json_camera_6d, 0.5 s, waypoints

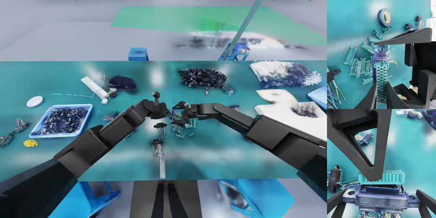R 59 36 546, -86 15 48, 13 -86 49, 93. L 29 28 520, 71 21 68, 71 -27 -65, 12. Base. Camera 628, 0 -50 -87
{"right": {"position": [0.059, 0.036, 0.546], "rotation": [-0.487, -0.487, -0.725, 0.130, -0.861, 0.491], "gripper": 0.093}, "left": {"position": [0.029, 0.028, 0.520], "rotation": [-0.047, -0.941, 0.334, 0.707, -0.267, -0.654], "gripper": 0.012}, "base": [0.000, 0.000, 0.000]}

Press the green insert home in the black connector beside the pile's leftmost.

{"right": {"position": [0.059, 0.036, 0.546], "rotation": [-0.486, -0.487, -0.725, 0.129, -0.861, 0.491], "gripper": 0.052}, "left": {"position": [0.028, 0.028, 0.523], "rotation": [-0.048, -0.941, 0.335, 0.709, -0.268, -0.652], "gripper": 0.000}, "base": [0.000, 0.000, 0.000]}
